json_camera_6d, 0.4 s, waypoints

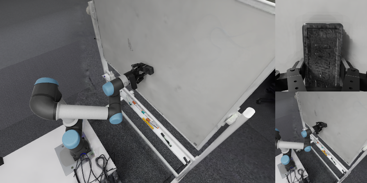R 46 -146 1063, 78 -47 41, 19 80 57, 46. Camera 1300, 0 -61 -79
{"arm": {"position": [0.046, -0.146, 1.063], "rotation": [0.598, 0.365, -0.714, 0.189, 0.801, 0.568], "gripper": 0.046}}

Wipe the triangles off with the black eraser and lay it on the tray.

{"arm": {"position": [0.023, -0.176, 1.068], "rotation": [0.602, 0.365, -0.710, 0.191, 0.798, 0.571], "gripper": 0.006}}
